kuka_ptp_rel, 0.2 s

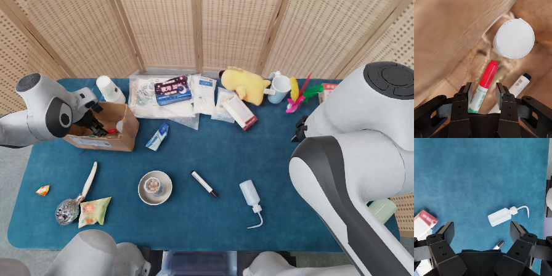R joints 23 -44 -20 -153 -15 110 59, 328 -254 300, 0 -1 -100, -100 1 0, 76. L joints 65 24 -41 -135 15 151 15, 475 410 49, 3 -14 -99, -74 -67 8, 34. Camera 148 -27 861, 36 2 -93, 5 -100 0

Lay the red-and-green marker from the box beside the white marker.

L: PTP_REL {A1 0.09, A2 0.41, A3 0.77, A4 0.18, A5 -0.74, A6 -0.11, A7 -0.24}
L: GRIP(34.8)
